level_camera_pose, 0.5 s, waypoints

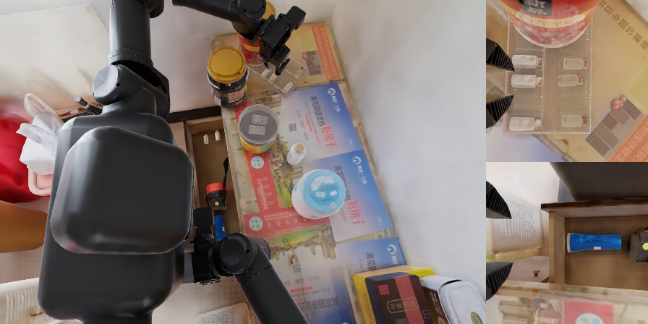R -75 857 -51, 2 99 -10, 99 0 17, 49. L 111 847 602, 9 98 20, 79 5 -62, 26. Camera 943, 0 96 29, 100 0 0
R481714237502599490599500517049 L528712400509598520579505438026

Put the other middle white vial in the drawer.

R481714237502599490599500517050 L529729404509598520578505438027
